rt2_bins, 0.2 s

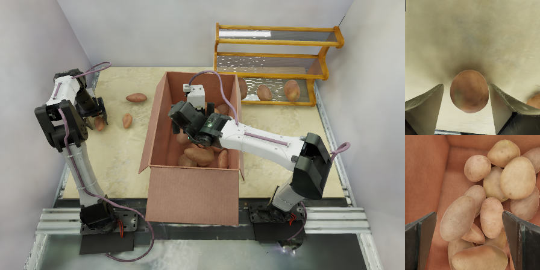R 303 -9 188, 81 10 -58, 7 -100 -7, 88. L 423 413 16, -4 0 -100, 38 -93 -1, 61. Camera -122 -17 859, 48 -4 -88, -6 -100 1

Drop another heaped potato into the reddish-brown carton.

0 129 123 132 120 128 130 1 128 128 129 128 128 128 204
